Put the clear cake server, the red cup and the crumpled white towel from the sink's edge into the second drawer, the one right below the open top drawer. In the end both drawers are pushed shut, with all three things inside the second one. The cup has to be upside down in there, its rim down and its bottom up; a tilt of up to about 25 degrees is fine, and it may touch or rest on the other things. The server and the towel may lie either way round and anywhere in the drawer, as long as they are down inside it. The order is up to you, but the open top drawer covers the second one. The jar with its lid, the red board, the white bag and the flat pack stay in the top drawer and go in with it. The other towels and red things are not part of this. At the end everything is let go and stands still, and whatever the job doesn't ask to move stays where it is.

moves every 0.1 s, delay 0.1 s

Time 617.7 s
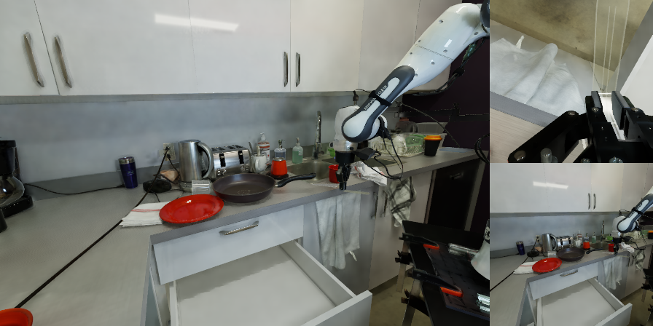C514 R604588448500600499429499430018e657451373

R505502447501504500490
R495511455501503500490
R486519463501503500490
R480524469501503500490
R475530476501503500490
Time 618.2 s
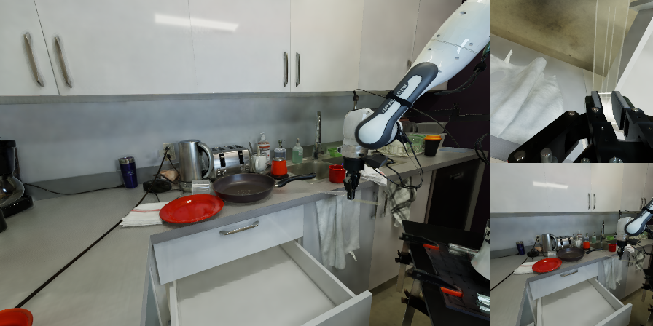C514 R601593433499600500428499431018e657451369

R471534482500503499490
R469538486500503499490
R468540488500503499490
R466540490
R464540491
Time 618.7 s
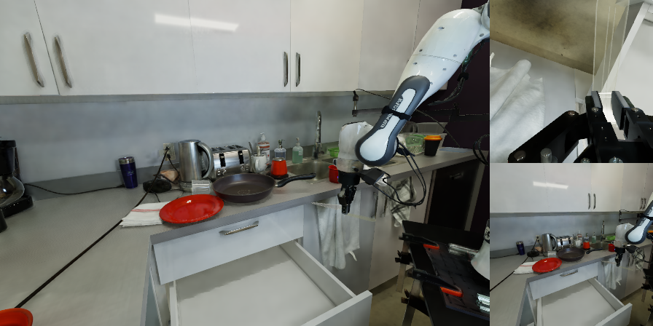C514 R591606426499600500426499433018e648454377

R463540492
R462541492500502498490
R463541492
R463541493
R464542493
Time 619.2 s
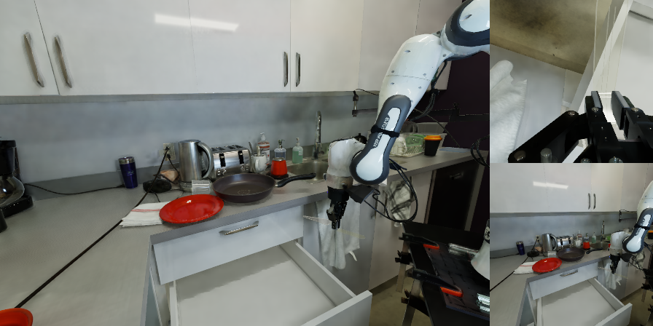C514 R580618421499600499425499434018e636461385

R464542494500502498490
R464542494
R464542494
R464542494501502499490
R465543494
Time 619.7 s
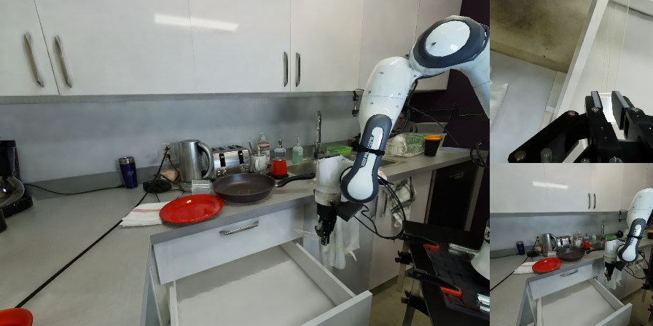C514 R567632416499600498424498435018e621472391

R465543493
R465543493
R467545495
R469547496502501499490
R471549497
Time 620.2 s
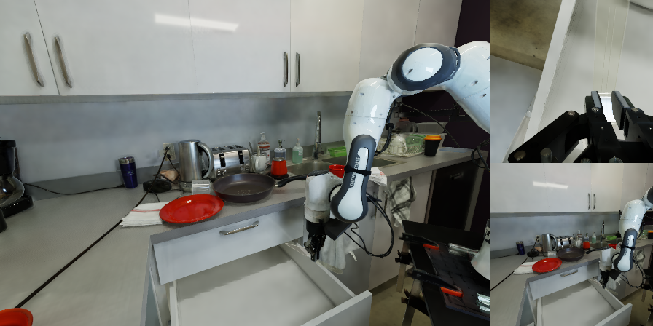C514 R558645412499600498424498435018e610484392

R477552499
R480554500
R484555502
R488556504
R490556505
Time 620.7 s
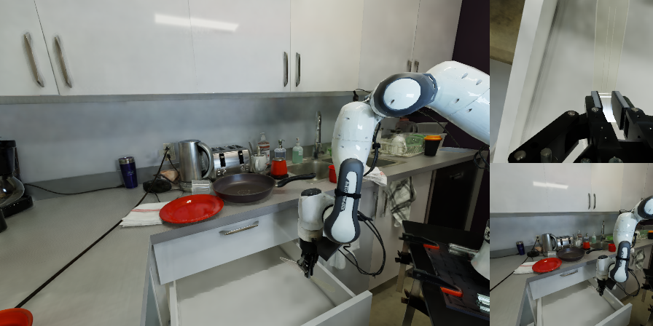C514 R553664411500600499424499435018e601500393

R492556506
R493541505
R493537505
R493533504
R493530504
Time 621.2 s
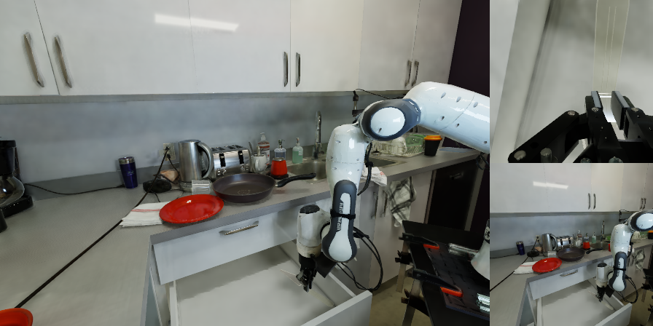C514 R552677412500600499423499436018e597513395

R494525503
R494522502
R495520502
R495518502
R495516502
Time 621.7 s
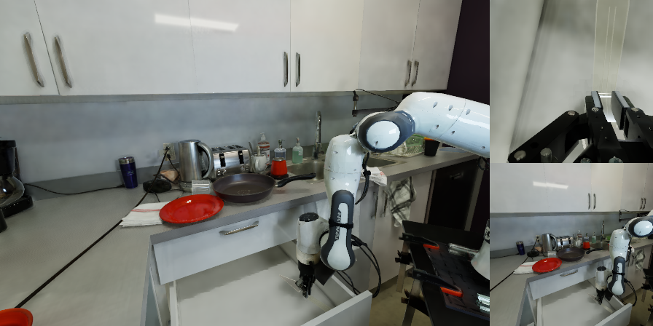C514 R552685412500600499423499436018e596520395

R496515502
R496511501
R496511501
R496511501
R496511501
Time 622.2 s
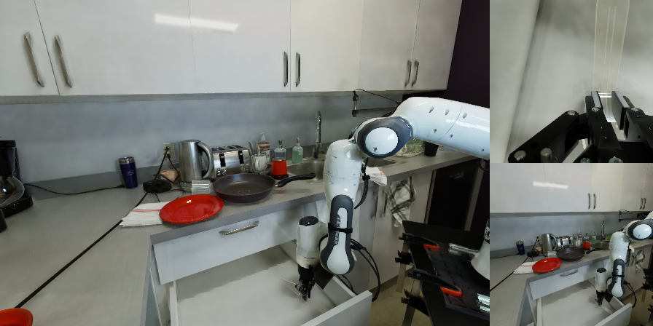C514 R552688412500600499423499436018e595523395

R497509501
R497507501
R497504501501501499523
R497503501501501499523
R497503501501502499523
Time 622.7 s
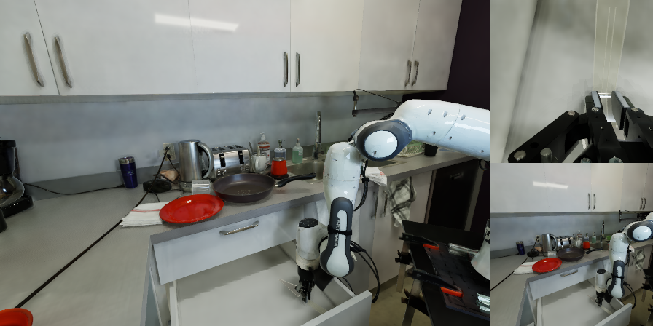C514 R552689412500600499424499436027e595525395

R497503500500502499514
R498503500
R500502500
hold
hold
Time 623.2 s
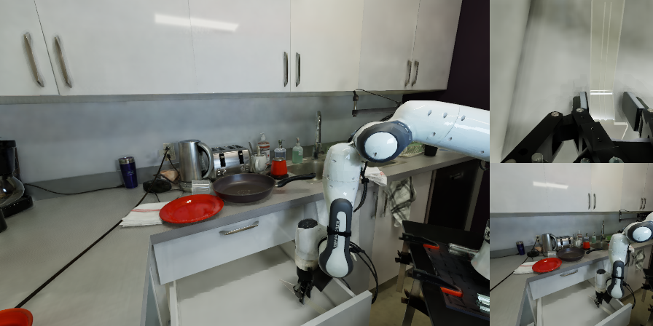C514 R551690412500600500422500437041e595526395

hold
hold
hold
hold
hold
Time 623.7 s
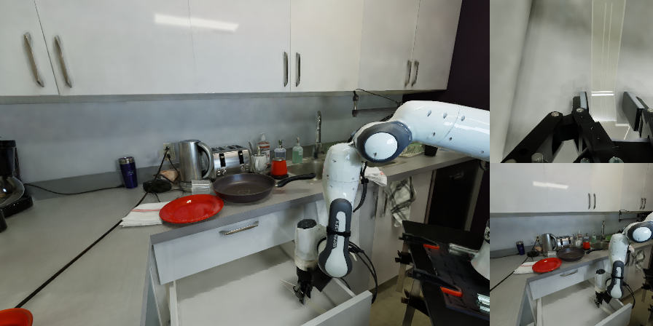C514 R551690412501600500422500437041e595526395

hold
hold
hold
R501484499
R501470498
R504455497499501498500
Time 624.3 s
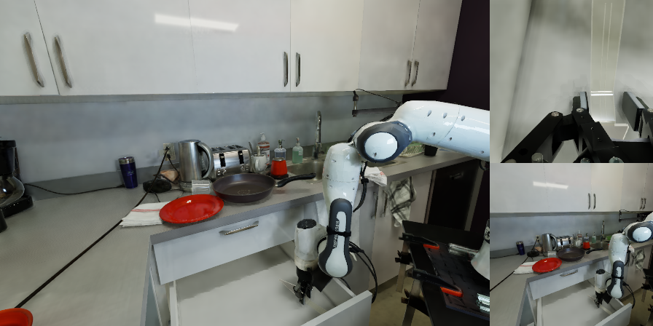C514 R550689413500600500422500437041e595523395

R507445495497503495500
R512439492494505491500
R515438490492507488500
R518438488490509487500
R519440488488510486500
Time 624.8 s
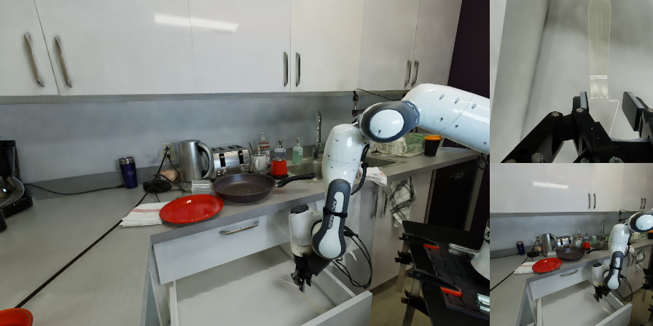C514 R552672413511599495420506441041e598509395

R522437488486515487500
R523433489484518487500
R523436493485521492500
R522440496486522497500
R523447499488523503507
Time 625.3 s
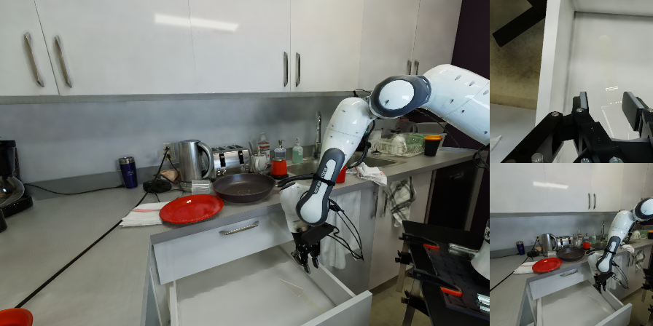C514 R559651414524594477411512457041e608494399

R524451501489524506507
R525454503490525510509
R524454505491525512500
R523454507492525513507
R521455510493526514500
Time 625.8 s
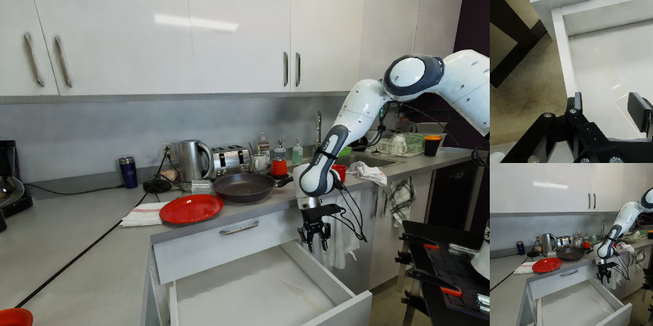C514 R567636419507592461401502487052e622482404

R521456511495526515507
R520457512496526515500
R521457512496526514506
R522457513497526514500
R522458514497526513506
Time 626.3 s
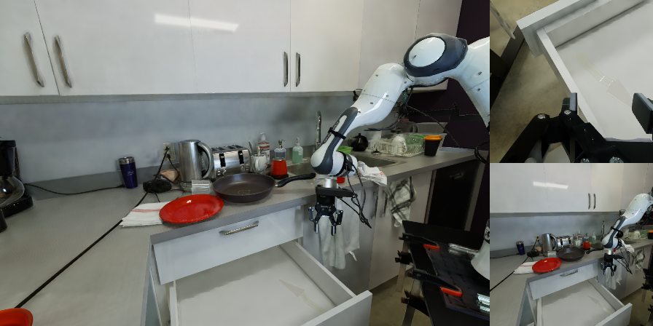C514 R575620427476586456404486524062e639470404

R522458515497526513500
R522458515497526513507
R522458514496526513500
R522459515496526513506
R522460515497526513500
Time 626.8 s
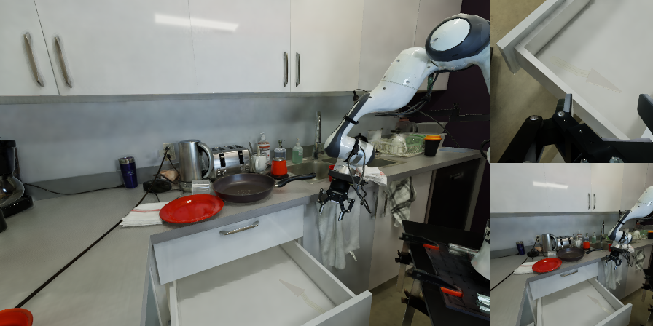C514 R582607435450578463421476556071e650462398

R522462516497526513507
R523464516497526513500
R524467517497526513505
R525468518498526513500
R525471519498527514505
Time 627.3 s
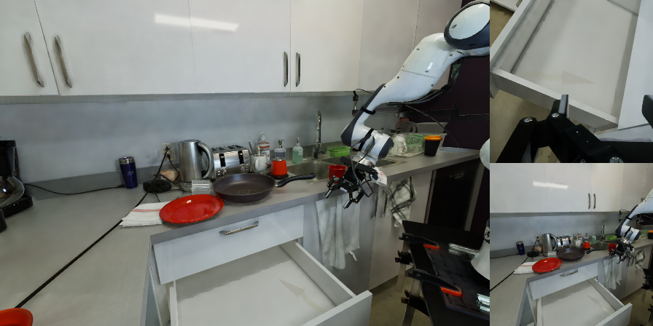C514 R590595442429567478447470579078e657457390

R525472520498527514500
R526474520498527514500
R526476521499527513500
R526477522499527513500
R527479522499528513500
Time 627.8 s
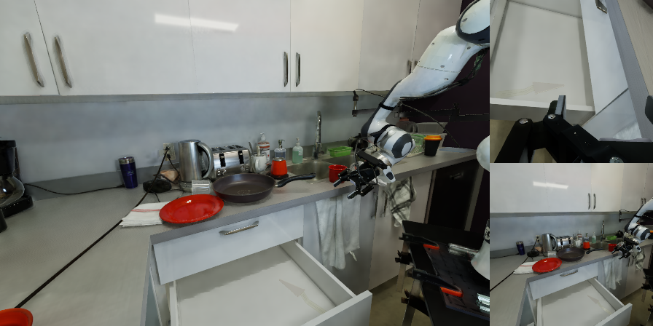C514 R598587451416554499480469593081e662454385

R527481522499528514505
R528483522499528514505
R529485522500528514505
R530487523500528513500
R531489523500528513500
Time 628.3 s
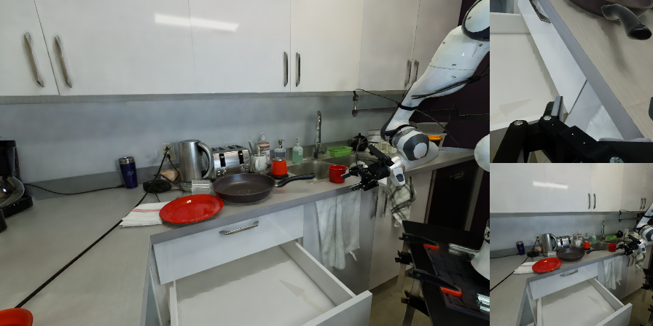C514 R606582458411540523512473595087e664453383

R531491523500528513500
R532493523500529513500
R533496523499529513500
R534500523499529512500
R534503524499528512500
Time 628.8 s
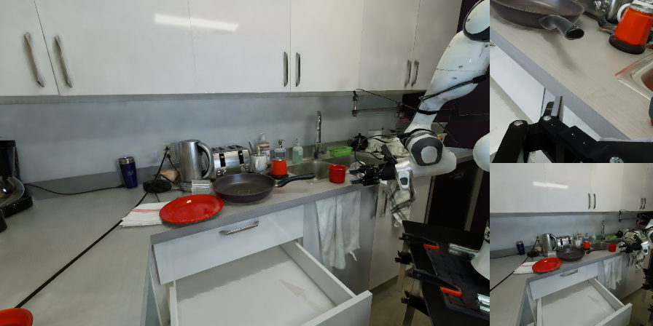C514 R616577468418524553550482585087e667454384

R535507524499528512500
R534510523499527512500
R528512517499521508500
R526513514499519506500
R524513512500517505500
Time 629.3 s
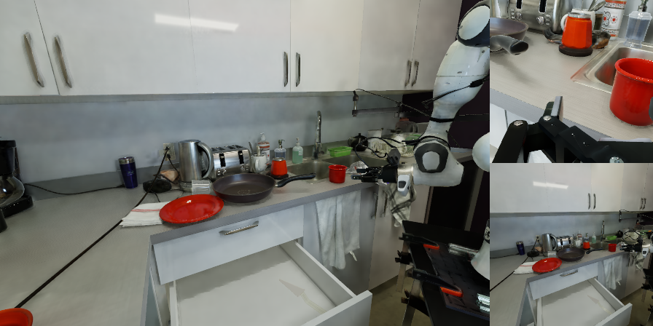C514 R623577475430514570570492571087e668455388

R523512511500517504500
R522512509500515503500
R519512507499513502500
R517511506499512501500
R517511505499512501500
